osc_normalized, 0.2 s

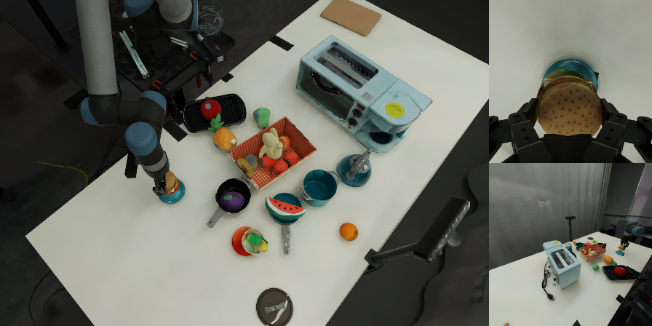R 487 -378 101, -1 1 -100, -68 73 1, 65. Camera 963 -518 1066, -30 34 -89, 75 67 0

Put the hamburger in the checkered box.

[0.000, 0.000, 0.073, 0.000, 0.000, 0.000, 0.39]
